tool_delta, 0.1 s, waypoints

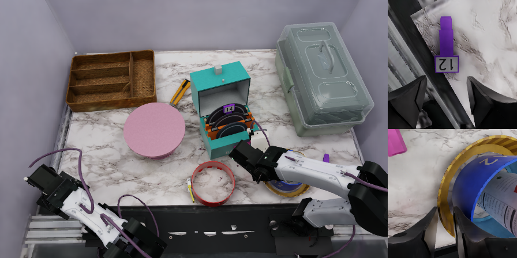R 232 912 337, 23 83 51, 95 -29 4, 20. L -409 908 234, -46 86 23, 44 0 90, 55. Camera 956, -1 88 48, 100 1 0

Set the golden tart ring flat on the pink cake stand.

R497490511503502500501 L500500500501501500501
